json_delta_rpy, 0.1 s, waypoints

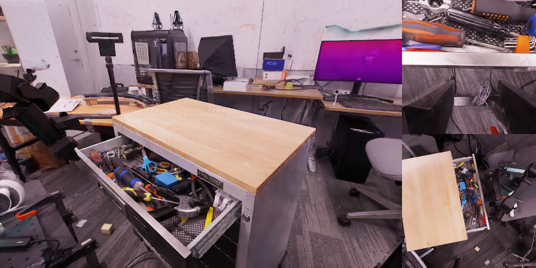R 232 211 -30, 40 5 -91, 14 -99 1, 42. Camera 198 -474 292, 58 70 -41, 77 -64 -1

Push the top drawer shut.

{"arm": {"position": {"x": 4.3, "y": -0.2, "z": -48.3}, "rotation": {"roll": 0.0, "pitch": 0.5, "yaw": 0.0}, "grip": 0.50}}
